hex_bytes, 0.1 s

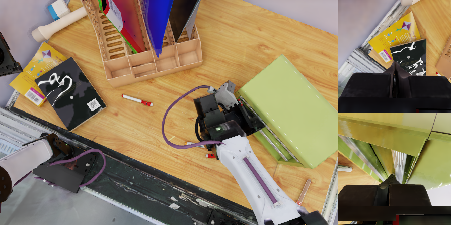R 274 637 76, 82 43 38, 38 -90 20, 0. L -436 596 231, -15 90 40, 93 0 36, 0. Camera 749, 0 99 16, 100 0 0

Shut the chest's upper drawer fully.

7F47EE8088308077F4FFF800800800800800800FFF
